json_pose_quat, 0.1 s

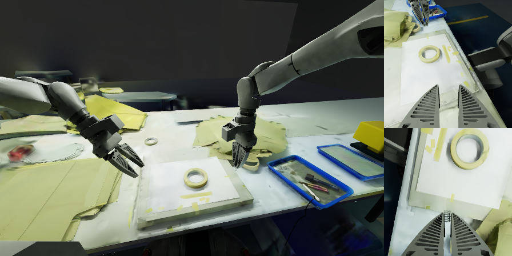R 290 -181 102, 0 1 -100, 91 41 0, 14. L 201 224 156, -7 -61 -79, -99 12 0, 45. Base. Camera -243 23 553, 89 -1 -46, -1 -100 0
{"right": {"position": [0.290, -0.181, 0.102], "rotation": [0.003, -0.542, -0.841, -0.002], "gripper": 0.014}, "left": {"position": [0.201, 0.224, 0.156], "rotation": [0.244, 0.628, -0.707, 0.216], "gripper": 0.045}, "base": [0.000, 0.000, 0.000]}

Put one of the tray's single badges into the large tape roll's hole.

{"right": {"position": [0.289, -0.157, 0.102], "rotation": [0.003, -0.543, -0.840, -0.004], "gripper": 0.012}, "left": {"gripper": 0.046}}
